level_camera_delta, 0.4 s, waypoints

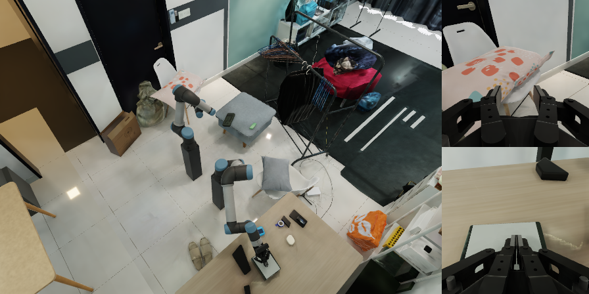R 310 1889 399, 38 59 -71, -88 0 -47, 1. L -289 2029 2154, -22 25 94, 97 17 18, 43. Camera 2728, 0 80 60, 100 0 0

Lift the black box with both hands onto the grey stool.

R568504418525496514499 L500500500500500500499
